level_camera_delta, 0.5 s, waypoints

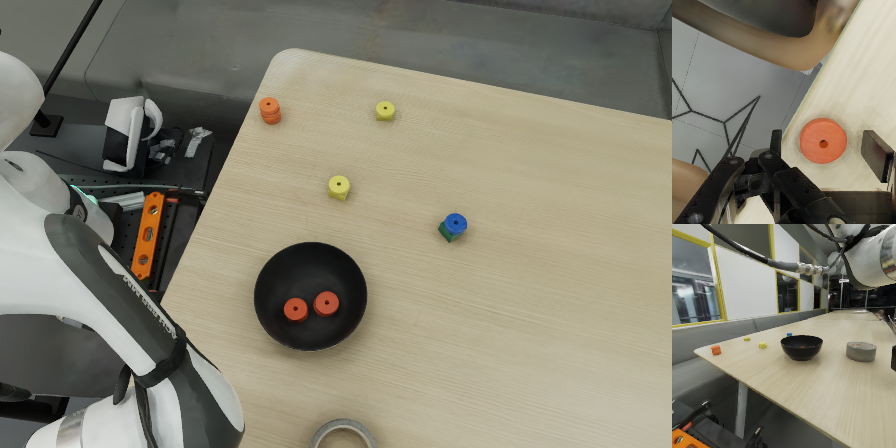R -169 717 -79, 0 100 0, -22 0 98, 61. Camera 731, 0 89 46, 100 0 0

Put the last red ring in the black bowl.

R500500500500500500439
